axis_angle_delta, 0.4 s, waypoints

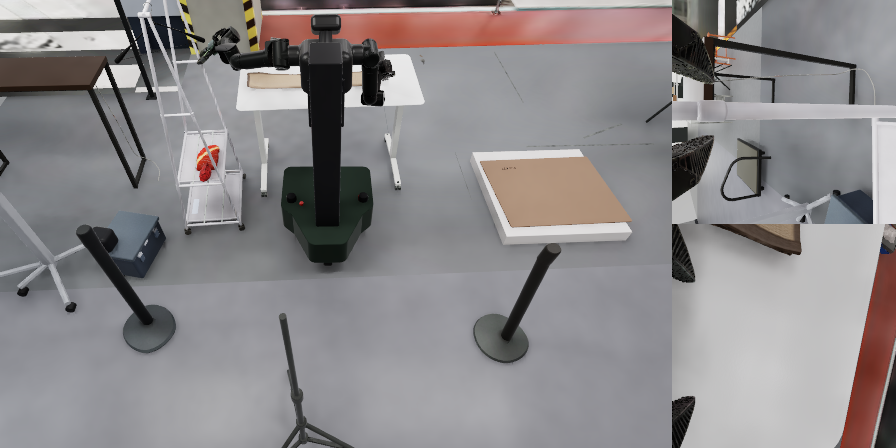R 532 -388 22, 72 -10 -69, 6 -98 21, 95. L 444 779 215, -6 80 -59, -100 -6 1, 50. Camera -2101 32 1717, 63 -3 -77, -3 -100 1

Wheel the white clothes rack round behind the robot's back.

left position: -0.3 2.7 -0.1; rotation: -0.08 0.04 1.00 0.3; gripper: 3.6
